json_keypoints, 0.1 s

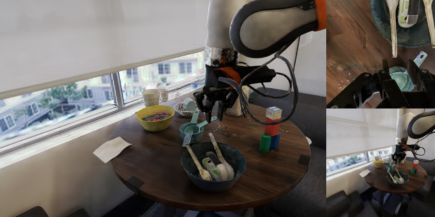R 595 133 151, 13 -4 -99, 49 87 3, 34. Camera 292 604 423, 69 -61 -39, -69 -72 -9
{"arm": {"points": [580.0, 138.1, 269.9, 581.9, 109.7, 150.3, 608.6, 156.6, 151.7]}}

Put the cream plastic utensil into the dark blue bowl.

{"arm": {"points": [566.5, 135.6, 303.0, 555.4, 87.6, 183.7, 602.5, 170.2, 183.9]}}
